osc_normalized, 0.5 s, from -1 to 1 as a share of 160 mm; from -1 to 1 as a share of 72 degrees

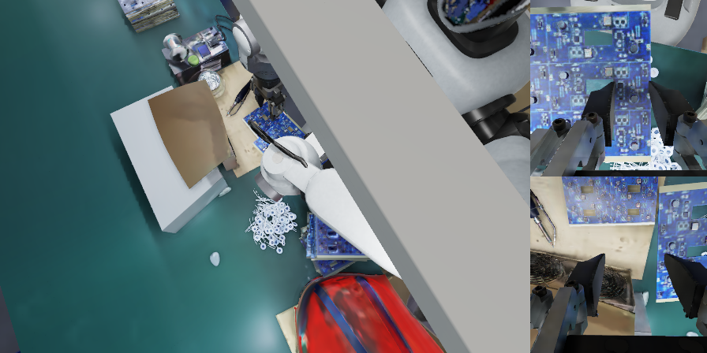R 285 -139 212, 4 4 -100, -16 99 4, 50. L 260 38 177, -33 -9 -94, -24 97 -1, 30. Camera 451 160 912, -11 -21 -97, -88 47 0

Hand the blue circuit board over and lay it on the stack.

[0.022, -0.737, 0.047, 0.194, -0.106, 0.015, -0.90, -0.230, 0.736, 0.044, -0.005, 0.001, 0.347, 1.00]
